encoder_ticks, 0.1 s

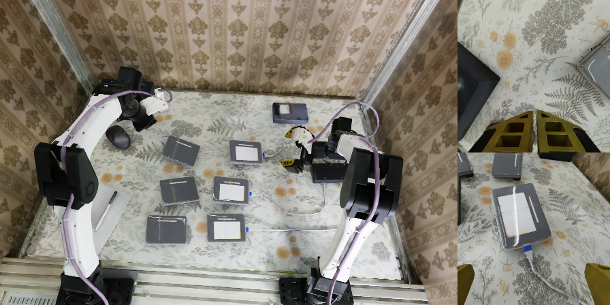R joints -15 117 76 -35 -64 -87, 421 -252 102, 31 84 -44, 95 -25 18, 92. L joints -12 125 113 -54 5 49, 512 208 135, 39 -14 -91, -81 -53 -26, 0. Camera -83 -50 884, 53 -1 -85, 0 -100 1
1876,3380,2907,1649,1325,1054,92,1910,3468,3336,1432,2100,2611,0

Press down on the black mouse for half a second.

1876,3380,2906,1649,1325,1054,93,1952,3501,3381,1357,2028,2631,0
